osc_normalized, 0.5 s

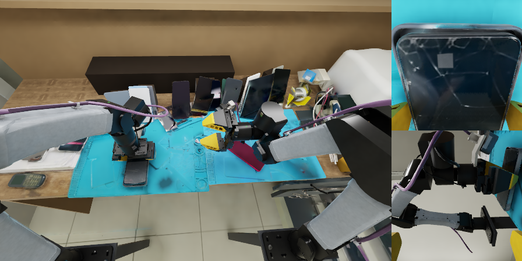R 299 -58 157, 0 100 0, -2 0 -100, 92. L 290 173 22, -2 1 -100, 0 -100 -1, 76. Camera 55 2 565, 53 -7 -85, -7 -100 4

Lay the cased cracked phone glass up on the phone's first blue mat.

[0.000, 0.000, 0.000, 0.000, 0.000, 0.000, -1.00, -0.010, 0.003, 0.001, 0.000, 0.000, 0.000, -0.51]
